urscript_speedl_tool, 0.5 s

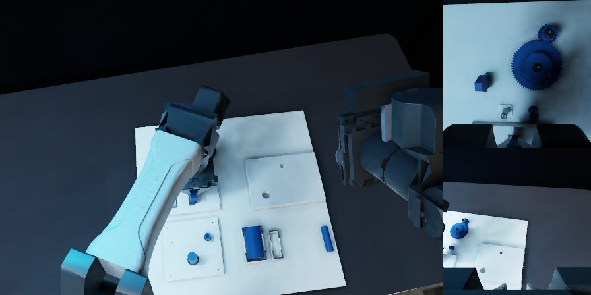R 197 541 235, -17 70 70, 97 -2 25, 26. L -56 732 243, -10 98 15, 99 9 11, 9. Camera 769, 0 91 42, 100 0 0

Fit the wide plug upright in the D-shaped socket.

speedl(in_tool([0.000, 0.000, 0.000, 0.00, 0.00, 0.00]), a=5) # right
rq_move(165) # right
speedl(in_tool([-0.008, -0.001, 0.013, -0.04, 0.08, -0.01]), a=5) # left
rq_move(255) # left
